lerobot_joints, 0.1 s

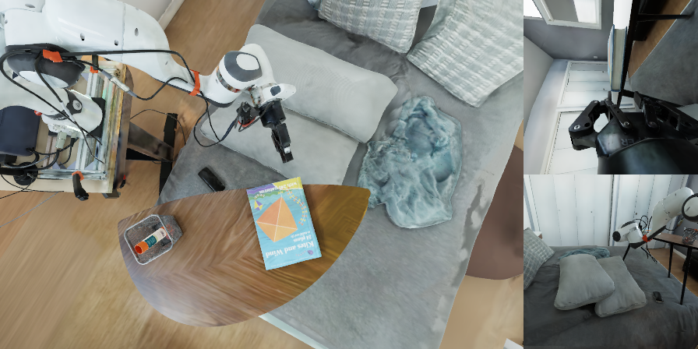R joints -3 54 6 -73 -100 107 35, 818 -210 -7, 35 -93 -11, -5 10 -99, 55. Camera 742 -342 622, 0 13 -99, 100 2 0
{"j1.pos": -3.2, "j2.pos": 53.6, "j3.pos": 6.4, "j4.pos": -73.1, "j5.pos": -100.2, "j6.pos": 107.0, "j7.pos": 35.1, "grip.pos": 62}

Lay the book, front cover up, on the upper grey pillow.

{"j1.pos": -2.4, "j2.pos": 60.5, "j3.pos": 5.0, "j4.pos": -62.5, "j5.pos": -100.9, "j6.pos": 104.5, "j7.pos": 34.3, "grip.pos": 62}
